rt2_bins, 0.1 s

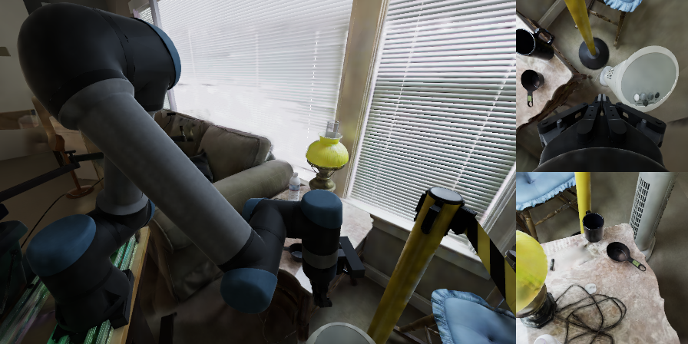R 520 -225 213, 10 -3 -99, -37 -93 -1, 1. Camera 258 -466 732, 34 82 -45, 92 -39 0

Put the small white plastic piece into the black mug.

0 139 148 123 129 129 125 255
